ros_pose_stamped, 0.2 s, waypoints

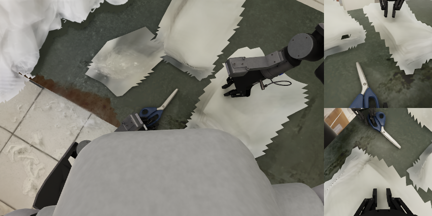R 302 -207 113, -13 55 -82, 99 9 -10, 17. L 232 33 14, 38 -73 -56, -89 -46 0, 17. Camera 96 14 905, 20 -2 -98, -8 -100 0
right_pose: {position: {x: 0.3017, y: -0.2068, z: 0.1132}, orientation: {x: -0.653, y: -0.697, z: -0.163, w: 0.248}}
right_gripper: {position: 0.0174}
left_pose: {position: {x: 0.2316, y: 0.0329, z: 0.0143}, orientation: {x: 0.756, y: -0.458, z: 0.398, w: 0.244}}
left_gripper: {position: 0.0172}

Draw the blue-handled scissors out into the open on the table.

right_pose: {position: {x: 0.3015, y: -0.2069, z: 0.1131}, orientation: {x: -0.653, y: -0.697, z: -0.162, w: 0.249}}
right_gripper: {position: 0.0305}
left_pose: {position: {x: 0.2310, y: 0.0317, z: 0.0169}, orientation: {x: 0.755, y: -0.459, z: 0.399, w: 0.245}}
left_gripper: {position: 0.0223}
